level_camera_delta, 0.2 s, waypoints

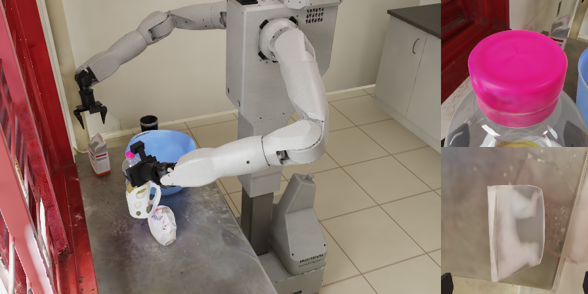R -569 1058 1728, 10 98 -19, -87 -1 -50, 89. L -305 948 1248, -68 37 63, 67 -2 74, 64. Base. Head 0 61. Camera 1307, 0 56 83, 100 0 0

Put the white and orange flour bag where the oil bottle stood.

R494498503501499500501 L498484496500499502459 B500500500
